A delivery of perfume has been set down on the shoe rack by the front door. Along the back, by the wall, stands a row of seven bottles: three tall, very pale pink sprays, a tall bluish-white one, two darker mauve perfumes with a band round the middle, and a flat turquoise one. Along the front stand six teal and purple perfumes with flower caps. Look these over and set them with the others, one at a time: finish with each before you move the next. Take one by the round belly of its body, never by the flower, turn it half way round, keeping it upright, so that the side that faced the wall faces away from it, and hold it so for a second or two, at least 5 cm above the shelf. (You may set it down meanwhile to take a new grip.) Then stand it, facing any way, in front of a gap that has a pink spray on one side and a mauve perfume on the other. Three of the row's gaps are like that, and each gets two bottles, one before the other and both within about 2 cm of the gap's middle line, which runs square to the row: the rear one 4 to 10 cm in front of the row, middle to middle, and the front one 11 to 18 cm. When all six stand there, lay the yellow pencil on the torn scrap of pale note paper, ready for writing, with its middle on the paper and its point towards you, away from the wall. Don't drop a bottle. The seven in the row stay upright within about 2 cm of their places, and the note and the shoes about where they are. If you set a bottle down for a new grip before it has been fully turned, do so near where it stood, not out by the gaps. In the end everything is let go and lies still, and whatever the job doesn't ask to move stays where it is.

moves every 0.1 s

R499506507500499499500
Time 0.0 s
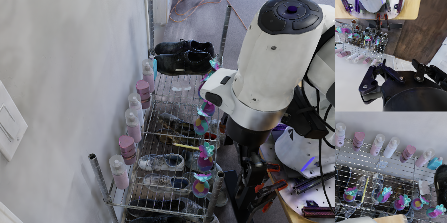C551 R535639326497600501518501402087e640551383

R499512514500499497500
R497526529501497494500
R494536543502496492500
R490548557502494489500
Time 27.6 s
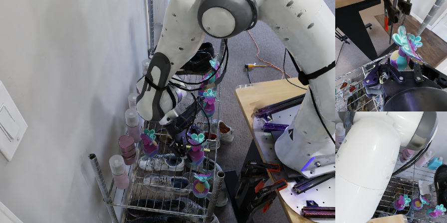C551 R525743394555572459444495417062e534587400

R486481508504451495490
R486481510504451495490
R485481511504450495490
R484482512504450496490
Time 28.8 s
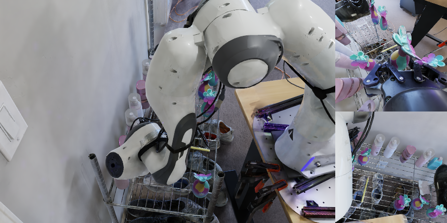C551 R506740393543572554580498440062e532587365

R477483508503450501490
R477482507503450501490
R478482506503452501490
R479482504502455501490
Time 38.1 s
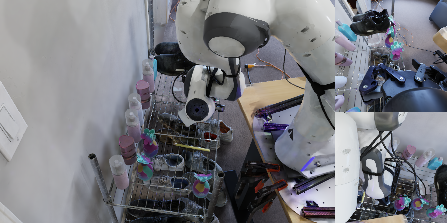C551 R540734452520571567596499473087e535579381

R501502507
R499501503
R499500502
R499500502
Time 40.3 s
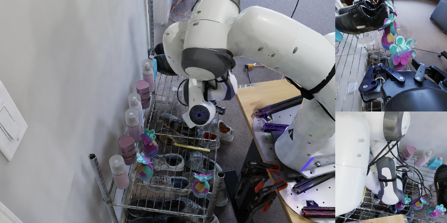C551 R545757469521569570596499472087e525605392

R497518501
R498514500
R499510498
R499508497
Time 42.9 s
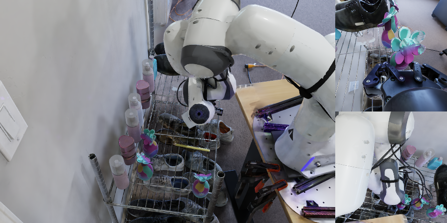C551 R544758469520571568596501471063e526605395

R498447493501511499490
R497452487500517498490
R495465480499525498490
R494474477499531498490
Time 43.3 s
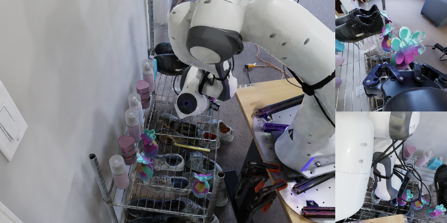C551 R541747465532571563588502453063e530593394

R494482473499538497490
R494488469499543497490
R492492468498547498490
R489494470497548498490
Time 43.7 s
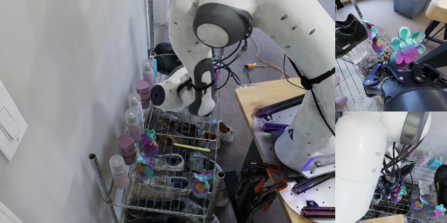C551 R539743457553570548564503424063e533588397

R487496470497549499490
R486499469496550499490
R485501466496550499490
R484504464496551499490
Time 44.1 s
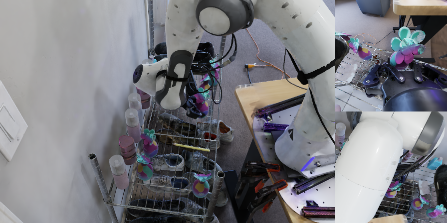C551 R534739447569572510513502401063e536588406

R482507463497551498490
R481510461498552498490
R480512460498552498490
R479511459498553498490
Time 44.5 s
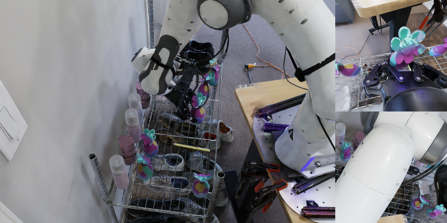C551 R530739438564573475462501407063e539590414

R478510459498553498490
R477508460497553498490
R477506460497553498490
R477505459496553498490
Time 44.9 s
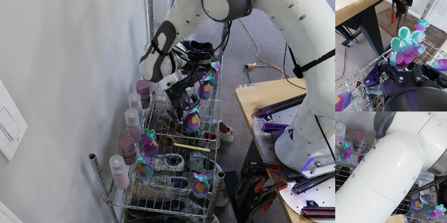C551 R524740429542572445421500439063e543591421

R478504458497553498490
R478503459498553499490
R480500461499550499490
R482497464499548498490
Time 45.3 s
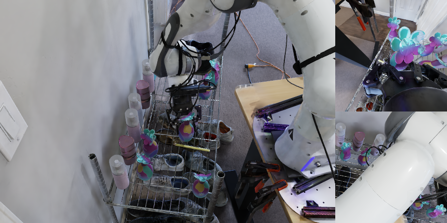C551 R517743419509571430401498485063e548589426

R486495469500542498490
R489494473500536498490
R493494480500528498490
R495495484500521498490
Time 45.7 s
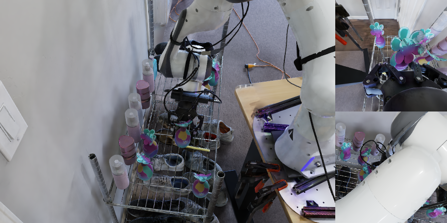C551 R514742412486571431402499518063e552585427

R496496490500514498490
R497497493500509498490
R497498496500506499490
R497498496500506499490
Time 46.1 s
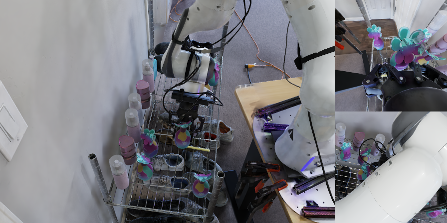C551 R513741411483571432403499523063e553584427

R497499496499505499490
R498499496499505499490
R498499497499504499490
R499500498
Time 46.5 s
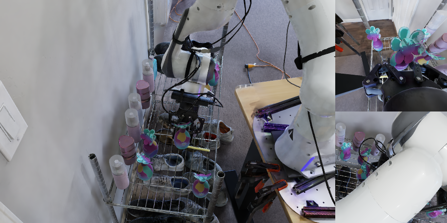C551 R513741410481571432404500527063e553583427

hold
hold
hold
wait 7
R495500492500505500490
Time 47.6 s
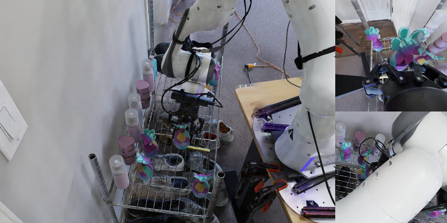C551 R513741410480571432404500529063e553583427

R490500484500509500490
R483502470500517500490
R478502459501522500490
R476504453501525501490
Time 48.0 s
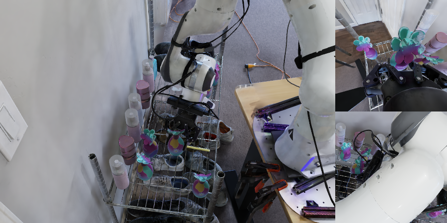C551 R506742401467571437412501548063e553583427

R477506451501525501490
R481511459501521501490
R484518467501518501490
R488533479501513501490
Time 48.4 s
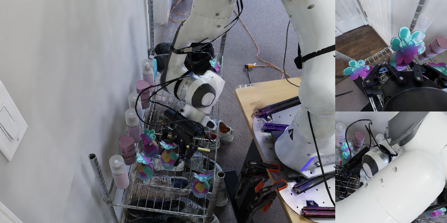C551 R500742388453571447426502568063e551585426

R491546486501509502490
R493552494501504501490
R493554497
R493548500
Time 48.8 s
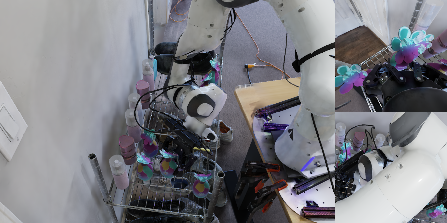C551 R499751385450571450431503572063e548593428

R493541501502499502490
R493533501502499502490
R494527500502499503490
R495523500502499503490
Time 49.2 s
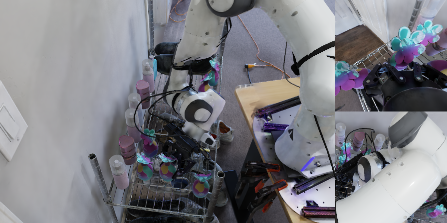C551 R499758385450571451432503573063e546600430

R496520500502498503490
R496517500502498502490
R496515500502498502490
R497514499502498502490
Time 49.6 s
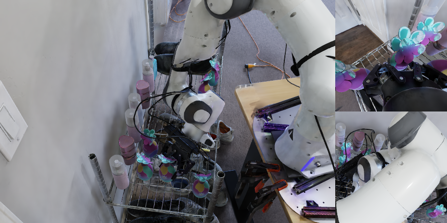C551 R498759385450571451432503573063e545602430

R498513499502498502490
R498513499502498502525
R498511499501498502525
R499508499501499502525
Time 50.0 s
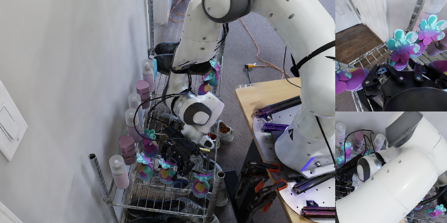C551 R498761385449571451431501572073e544603429

R500505500501500501519
R501503501500500500510
R501501501
hold
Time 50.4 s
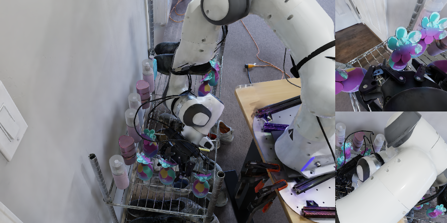C551 R497763385449571451431500572087e543604428

hold
hold
hold
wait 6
R505492503
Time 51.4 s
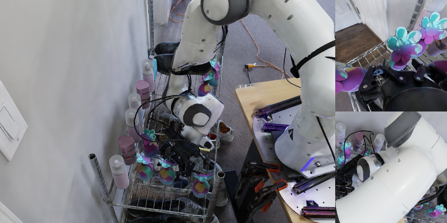C551 R498763385449571451430500572087e543604429

R508484506
R514469513
R518455519500500500500
R521444529501496500500
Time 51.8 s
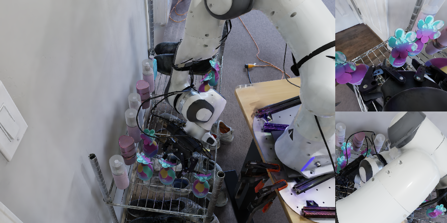C551 R501758388450571450429501571087e546599430

R523437535501492500500
R522443542500485500500
R521450546500480500500
R519462553500473500500
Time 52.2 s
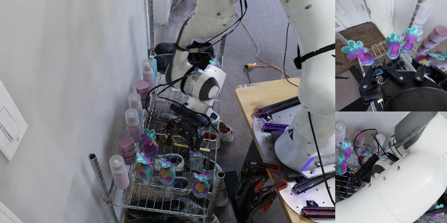C551 R507745402460571442418500557087e553586429

R517471556500468500500
R514476565500462499500
R512480572500458499500
R510483578501455499500
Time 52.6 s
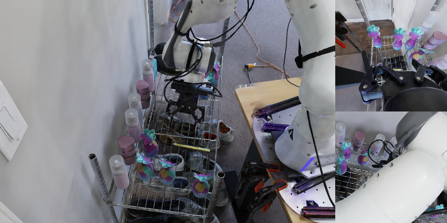C551 R513738419482570431403500526087e556582429

R508485581501454499500
R507492582500453499500
R506498583500453499500
R505503584499451500500
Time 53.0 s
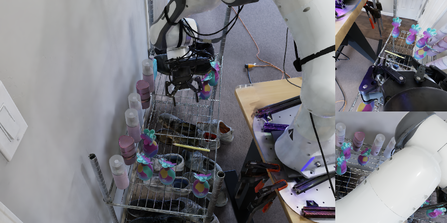C551 R519730447521572433404502472087e552590431

R505505585498450501500
R505507586497450501500
R505507587496450501500
R506510583496452501500
